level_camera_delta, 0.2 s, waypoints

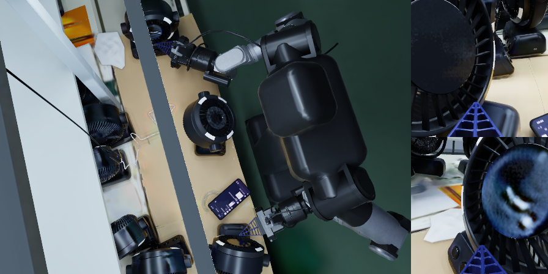R -180 1454 628, -92 13 37, 34 -19 92, 0. L 127 1458 -73, -90 16 -41, -39 13 91, 0. Camera 1586, 0 98 18, 100 0 0

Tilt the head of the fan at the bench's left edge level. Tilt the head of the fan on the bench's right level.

R498514513503499501500 L498511487500497501500
